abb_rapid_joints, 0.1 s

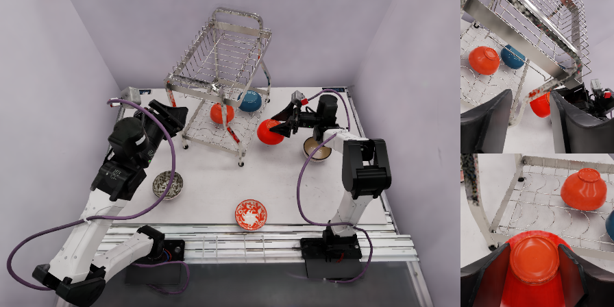R joints 2 107 63 32 -76 -13, 421 -128 184, 20 98 -6, 98 -20 1, 48. L joints -27 52 68 -21 -13 -41, 293 176 408, 97 -23 -8, -13 -75 65, 40. Camera -173 18 949, 52 2 -86, -1 -100 -3
T_ROB_R: MoveAbsJ [1.9,106.6,62.7,31.5,-76.1,-12.6], vmax, fine, tool0;
T_ROB_R: g_MoveTo 48.4;
T_ROB_L: MoveAbsJ [-26.9,52.2,68.1,-20.5,-13.3,-41.3], vmax, fine, tool0;
T_ROB_L: g_MoveTo 39.6;

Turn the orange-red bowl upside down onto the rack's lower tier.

T_ROB_R: MoveAbsJ [6.3,107.8,65.3,29.5,-70.0,-12.1], vmax, fine, tool0;
T_ROB_R: g_MoveTo 37.7;
T_ROB_L: g_MoveTo 40.0;
